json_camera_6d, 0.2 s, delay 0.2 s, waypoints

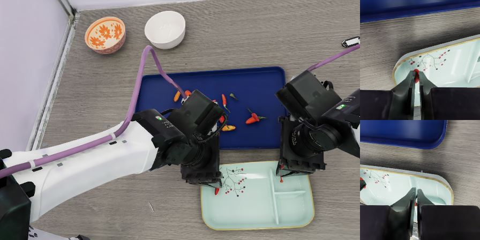R 204 97 664, -11 28 95, 99 15 7, 3. L 74 124 691, 46 29 84, 89 -12 -45, 7. Camera 704, -20 -45 -87
{"right": {"position": [0.204, 0.097, 0.664], "rotation": [0.121, -0.947, 0.297, 0.986, 0.149, 0.073], "gripper": 0.003}, "left": {"position": [0.074, 0.124, 0.691], "rotation": [0.031, -0.951, 0.308, 0.886, -0.117, -0.449], "gripper": 0.007}}

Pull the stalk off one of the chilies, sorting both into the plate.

{"right": {"position": [0.218, 0.105, 0.671], "rotation": [0.123, -0.949, 0.291, 0.990, 0.136, 0.025], "gripper": 0.000}, "left": {"position": [0.074, 0.124, 0.690], "rotation": [0.021, -0.950, 0.311, 0.888, -0.125, -0.443], "gripper": 0.004}}
